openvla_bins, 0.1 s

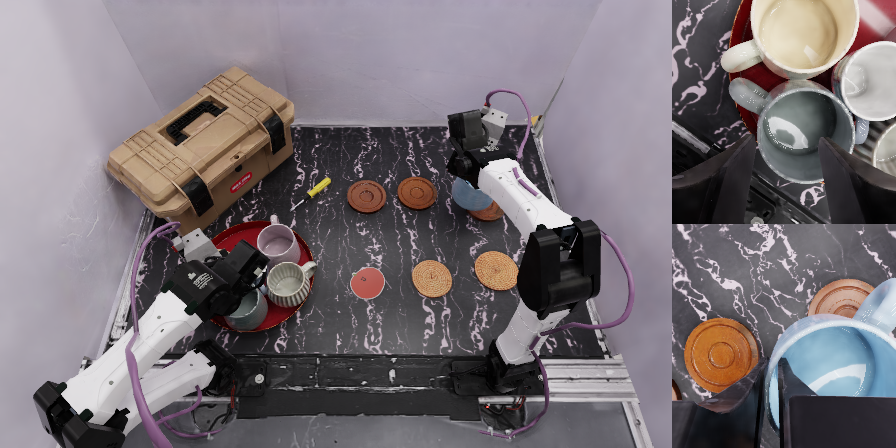R 311 -138 989, 34 -25 90, 87 45 -21, 8. L -238 143 861, -36 -5 93, 78 -56 28, 46. Camera 947, -2 -52 -86

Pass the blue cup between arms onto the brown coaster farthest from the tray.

130 126 133 127 129 132 0 128 127 128 128 128 128 128
